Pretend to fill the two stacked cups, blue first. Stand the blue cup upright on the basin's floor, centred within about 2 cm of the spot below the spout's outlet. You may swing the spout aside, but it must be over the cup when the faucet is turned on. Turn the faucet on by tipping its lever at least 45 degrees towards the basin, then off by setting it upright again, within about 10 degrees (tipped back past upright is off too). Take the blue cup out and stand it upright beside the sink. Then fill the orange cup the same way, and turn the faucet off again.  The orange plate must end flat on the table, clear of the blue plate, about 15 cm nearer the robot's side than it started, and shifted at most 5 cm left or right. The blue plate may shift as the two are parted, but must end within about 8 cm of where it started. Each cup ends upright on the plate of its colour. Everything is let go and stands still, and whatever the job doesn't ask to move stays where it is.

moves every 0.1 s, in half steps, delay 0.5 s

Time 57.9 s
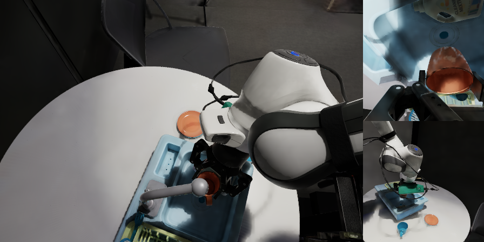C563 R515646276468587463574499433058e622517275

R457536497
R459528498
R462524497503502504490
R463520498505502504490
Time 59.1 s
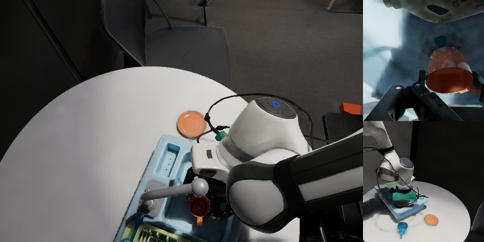C563 R510663268468588465570497429058e611525275

R478502505505502504490
R480504504
R487504503
R492504503
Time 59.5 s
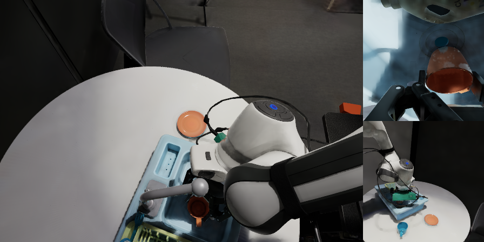C563 R510664267468588465570497428058e610526275

R498502504
hold
R503500504
R504500502
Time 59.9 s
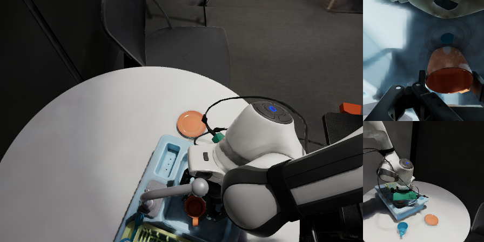C563 R508664268466588466569499428058e609527275

R504500502
R504500502
hold
hold
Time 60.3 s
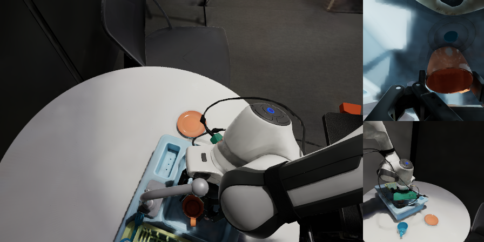C563 R506664268465588467569500428058e608527275

hold
R504500500
R504500500500498500519
R504500500500498500519
R504500500500500500519
R503500499500500500512
R502498496
R502498496
R502498496
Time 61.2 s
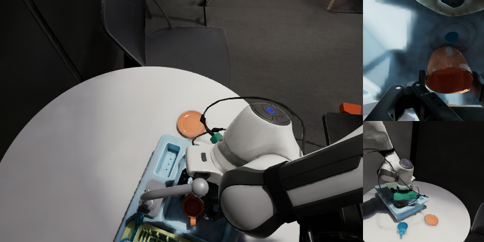C563 R506664268465588467569500428061e608527275

R502498496
R500498496
R500496496
R499496497
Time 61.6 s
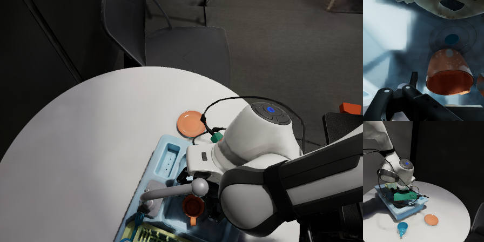C563 R507664268466588467569500428076e608527275

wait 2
R507478508
R514460516
R523428529500496500500
R533402541502494501500
R520406545505482504500
R505420545508472506500
R490442539512460508492
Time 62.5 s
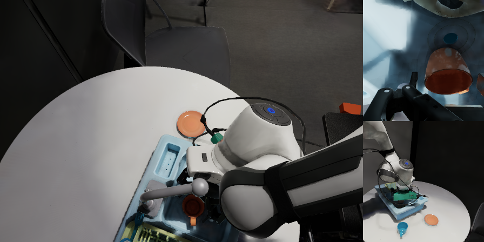C563 R507664268465588467569500428076e609527275

R475462537514454512492
R462470537514450513490
R452472539512450517500
R444474537511448519493
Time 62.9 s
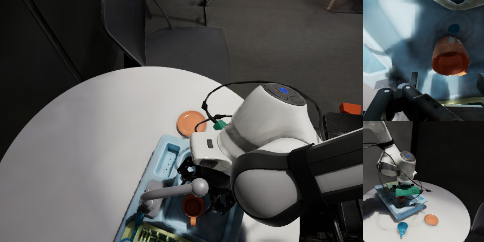C563 R507652272463587467572505431076e615521274

R439476534509448518500
R435480524506448519493
R431482518506448521500
R429484508503448521493
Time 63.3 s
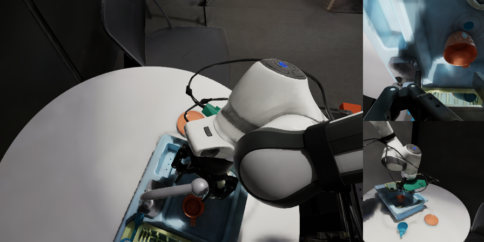C563 R504644276464587466584515449065e618519276

R429484503501448521500
R435502497501458516500
R441516493499468511500
R453528492499476506500
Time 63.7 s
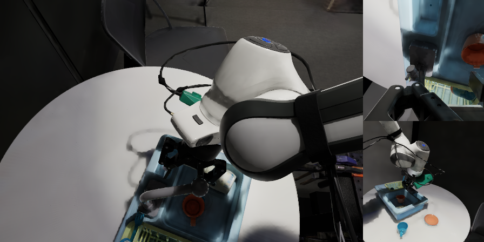C563 R497638280463585462592527472057e617521279

R463534493498484504500
R472534498499490502500
R479532501498494499500
R481528502
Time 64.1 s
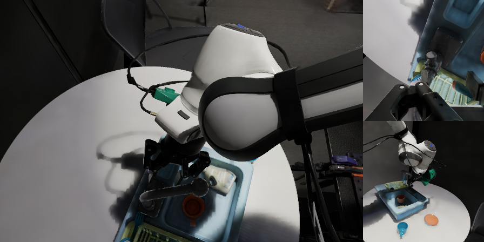C563 R489635279464582455592537493052e613525282

R483526503
R481526502
R483526503
R484524505
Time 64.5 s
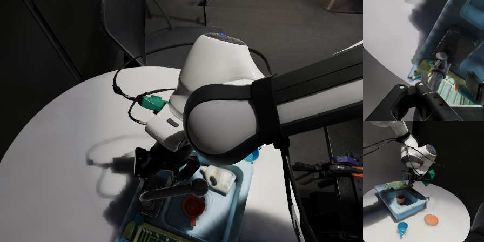C563 R485638276465580452592540500052e609529283

R485520508
R486516511
R486514511
R488514512
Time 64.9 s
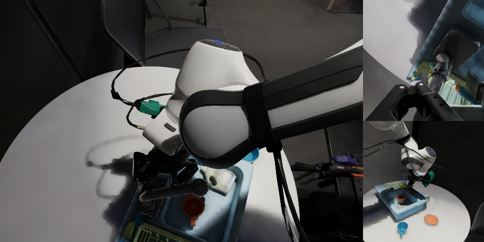C563 R484640274465580451592540500052e608530284

R488512510
R492510507
R496506505
hold
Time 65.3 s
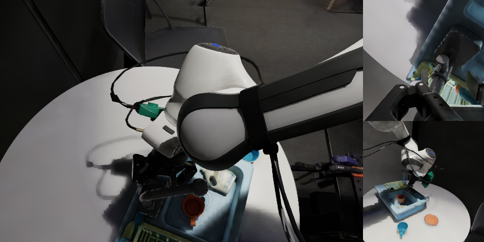C563 R484641274465580450592540500052e607532284

hold
R502496501
R503496499
R504496500
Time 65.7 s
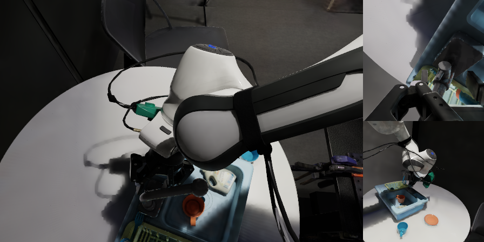C563 R482643275466580451592540502052e606533285

R504498500
R504498500
R504498500
R504498500
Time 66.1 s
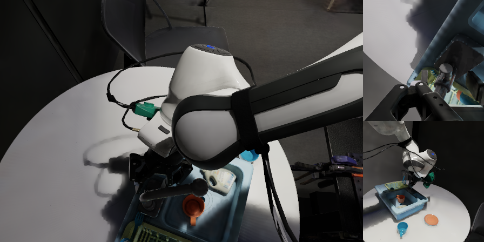C563 R482643275466580451592540501052e605534285

R504498500
R515500496
R525502494
R529502494
R530500497
R530496499
R529494501
R527496500
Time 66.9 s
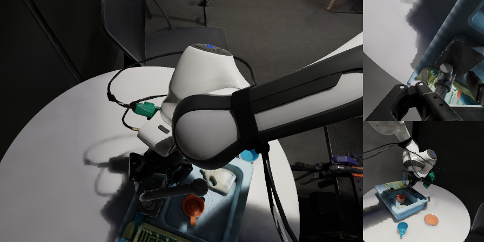C563 R482643275466580451592540501052e605534285

R527498500
R526500502
R526502502
R526506502
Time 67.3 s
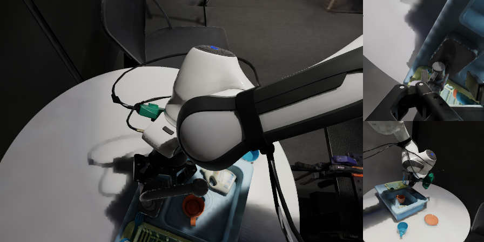C563 R484644275467581451592538500052e606532285

R525508503
R522510504
R522512504
R520512505
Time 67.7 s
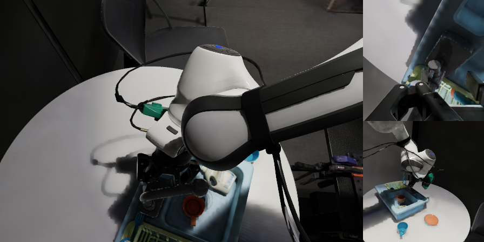C563 R486643275467581451592538500052e608531285

R518512504
R516510503
R515510501
R515508501
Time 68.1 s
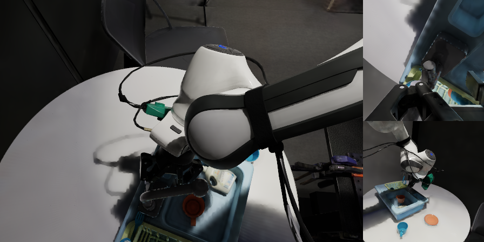C563 R488644276467581451592538500052e608531286

R513508500
R513508500
R513506500
R513506500
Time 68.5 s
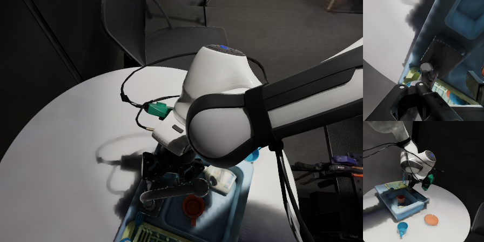C563 R488645276467581451592538500052e608531286

R512504499
R507500499
hold
R499496497
R498496499
R496496498
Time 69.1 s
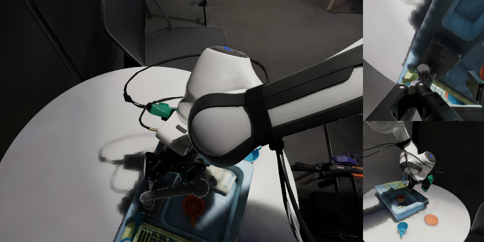C563 R490646276466580451592539500052e609530286

R496496498
R496496500
R496496500
R496496500
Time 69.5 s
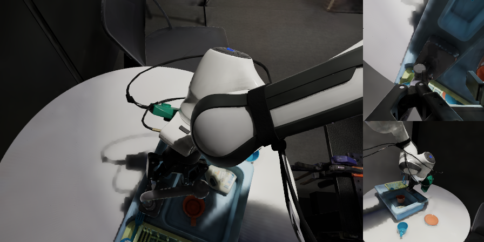C563 R491646276466580451592539501052e609530286

R496498498
R496498498
R496500498
R496500498
R489496499
R480490499
R473486500
R468484502
R468494502
R467506504
R469516505
R472524506501502494500
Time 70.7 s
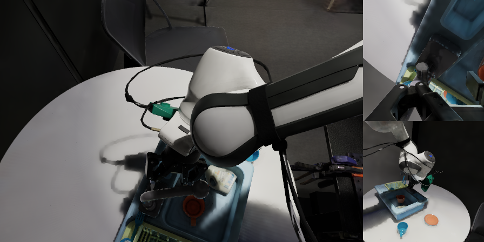C563 R490645276465580451592540501052e609530286

R472528506503502495500
R472526506503500495500
R473526509503500495500
R478522509503502495500
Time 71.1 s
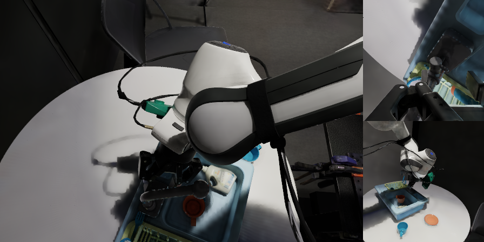C563 R486641275464579451591542501052e609530286

R484520510503502495500
R488518510504502493500
R490516511504502493500
R491516509503502495500
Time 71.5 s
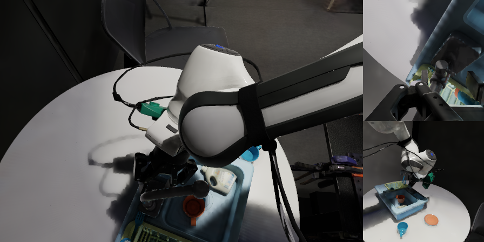C563 R484643275464579450591542501052e607532286

R491516509501500494500
R494516508
R495512506
R495506502
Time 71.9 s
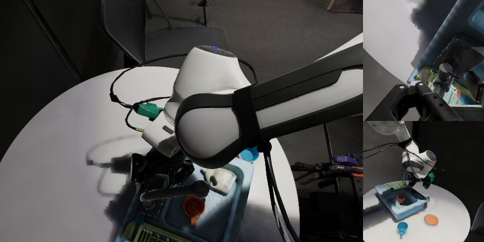C563 R482643275464579451591542501052e606533286

hold
hold
R503496499
R504496500
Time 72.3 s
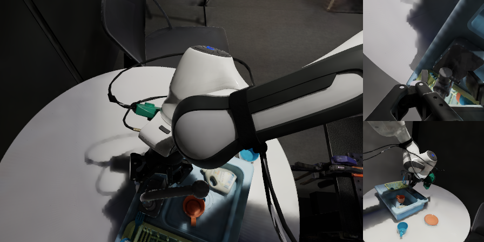C563 R482645276466580451592540501052e605535286

R504498502
R504498502
R504498500
R504498500
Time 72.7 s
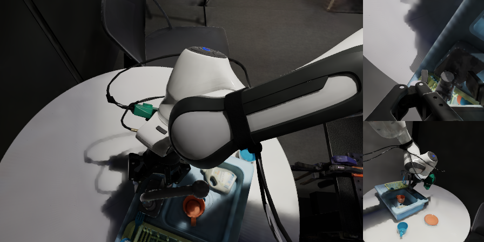C563 R481646276466580451592539501052e604536286

R504498500
R504498500
R504494500
R502490501
R500488500
R497486501
R496484500
R495484502
R493482501
R491482500
R489482499
R487482500
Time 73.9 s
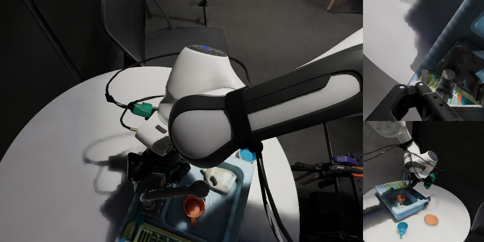C563 R480645276466580451592540501052e604535286

R482480500
R480478499
R479480498
R476480499
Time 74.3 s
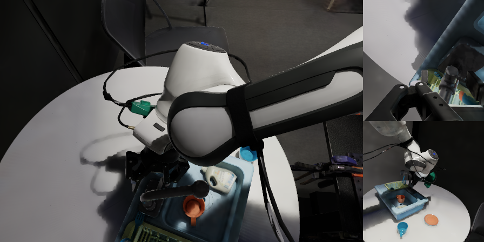C563 R480643276466580451592539501052e604535286

R476484499
R474486498
R479492498
R480496499
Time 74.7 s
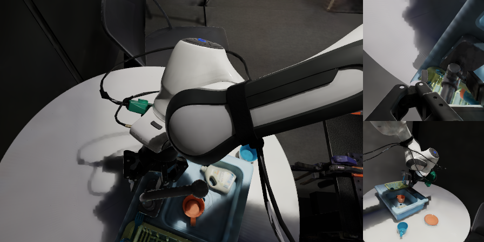C563 R479641276467580451592539502052e604535286

R483500498
R485502499
R485502499
R485502499
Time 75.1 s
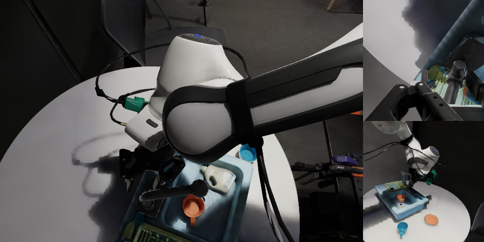C563 R477639276467580451592539502052e604535285

R487502500
R489504499
R494504499
R497504501
hold
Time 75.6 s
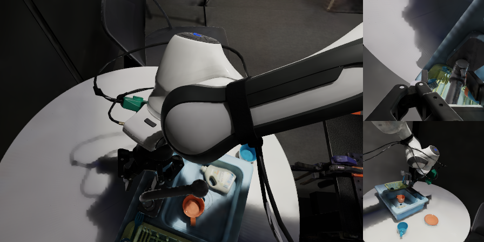C563 R477638276467581451592539501052e604535285

hold
hold
hold
hold
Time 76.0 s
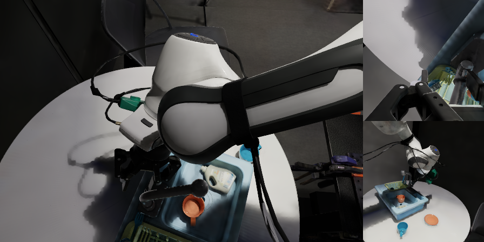C563 R475638276466580451592539501052e603536285

hold
hold
R510482512
R516466521
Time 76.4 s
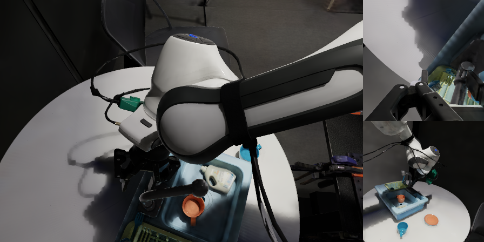C563 R475638276466580451592539501052e603536285

R528454538504508497500
R542446552505514494500
R553464560508526488496
R563488562509534482500
R566508561511542478494
R564520560511546478500
R560524559511548478500
R559524556511548478500
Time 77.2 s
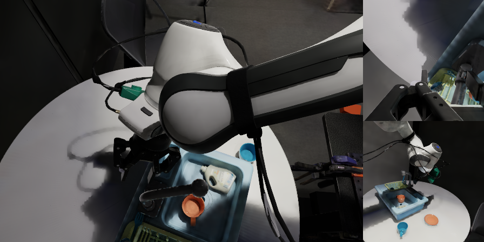C563 R475634282464582454592539497052e605534285

R559520558509550478500
R556518559507550477500
R554516558504550478494
R554518558503548477494
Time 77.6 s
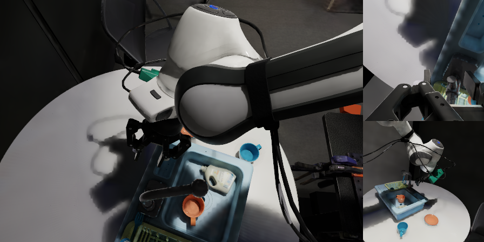C563 R482635292465587465593530480046e608530284

R552518557500548478494
R553520555498548477500
R552520552494548477500
R550524551492548476500
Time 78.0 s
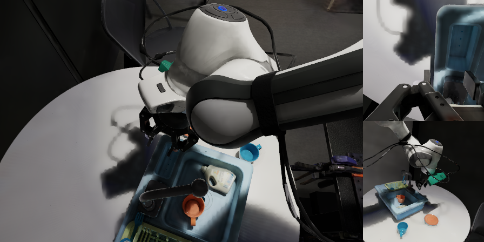C563 R488639302469592476589519459045e609529281

R549526551492548476500
R543528552489548477500
R537528552488548479494
R533528552488548479494
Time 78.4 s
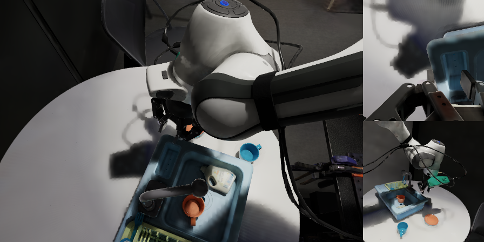C563 R493642312475595484578510438038e609529281

R530528553486548480494
R530528553483548480500
R527528553481548484500
R526528555478548485500
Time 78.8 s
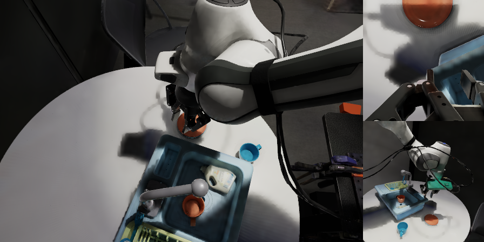C563 R501645320482597485561499420037e608529282

R525528553477548489500
R524528552476550490500
R520526550473550491495
R521526548473550491495
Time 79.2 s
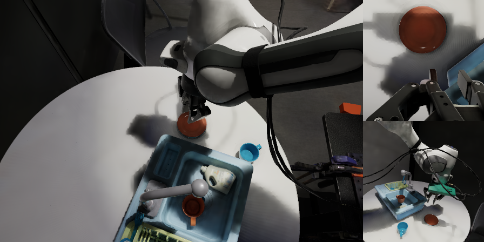C563 R507648329489598484539490408030e606532284

R516530544472550493495
R513534537473550496500
R507542526472550498500
R501548516472548498500
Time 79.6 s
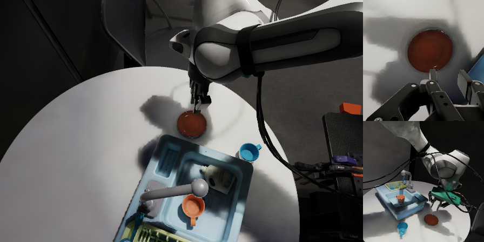C563 R512652338492597479515480403029e605536289

R496538507478536500500
R491536500481530502500
R487530494483526503500
R487526491482526505500
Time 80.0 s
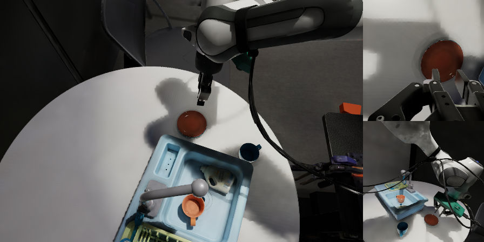C563 R516656345490595471489470405024e604540294

R487524494484524505500
R488522497486520506500
R487520498488518505500
R486520497488518505500
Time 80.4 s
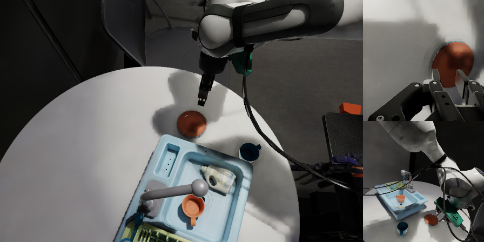C563 R518662348486593466472463411024e603543298

R486520497488520507500
R486518497489516508500
R487512500492512507500
R487508500495508506500
